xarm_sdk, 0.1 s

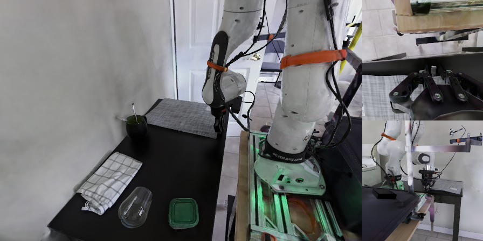R 219 -211 14, -16 1 -99, 7 100 0, 34. Camera 177 513 572, 27 -78 -56, -95 -31 -3
arm.set_servo_cartesian([219.3, -210.8, 14.0, -179.8, -9.3, 175.9])
arm.set_gripper_position(328)

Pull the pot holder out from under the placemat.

arm.set_servo_cartesian([219.2, -210.6, 13.8, -179.8, -9.4, 175.9])
